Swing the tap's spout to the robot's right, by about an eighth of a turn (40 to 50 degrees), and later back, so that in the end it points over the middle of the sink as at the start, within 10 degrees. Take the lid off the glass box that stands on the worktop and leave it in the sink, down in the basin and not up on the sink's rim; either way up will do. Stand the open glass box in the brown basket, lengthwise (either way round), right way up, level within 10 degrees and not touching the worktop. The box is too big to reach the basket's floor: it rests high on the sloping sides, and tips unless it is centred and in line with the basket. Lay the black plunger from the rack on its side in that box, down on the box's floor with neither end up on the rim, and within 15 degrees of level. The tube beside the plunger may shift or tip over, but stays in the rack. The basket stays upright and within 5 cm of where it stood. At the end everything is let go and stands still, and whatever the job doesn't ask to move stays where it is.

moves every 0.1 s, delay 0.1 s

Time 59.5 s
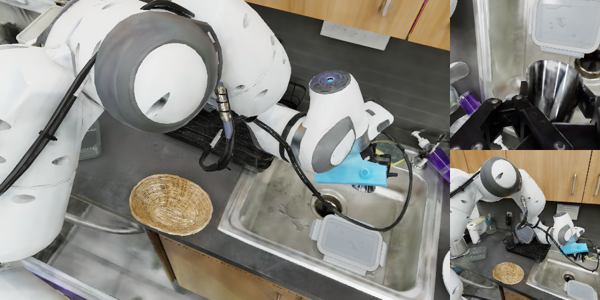C555 R585683359544590493416544532055e476557323

R478500505503502503490
R480500504503501503525
R481500504503501503525
R481500504503501503524
R484499500503502503516
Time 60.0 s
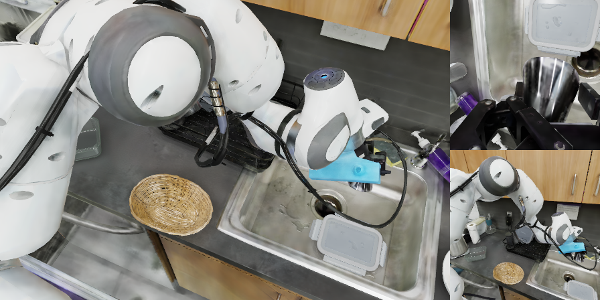C555 R583683361544590493416543533068e474556324

R488498495503502503507
R492497493502501502500
R494498493
R496499495
R499500497
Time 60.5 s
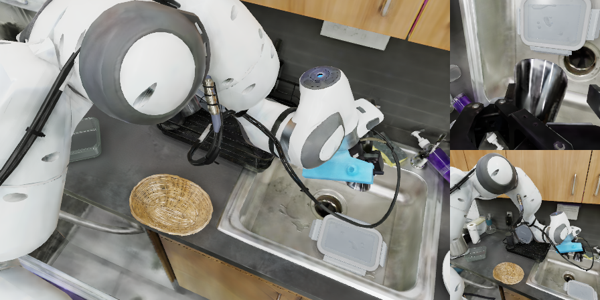C555 R579683361541591495416540536080e473554323

R502501499
R503501500
R504501501
R504501501
R504501502
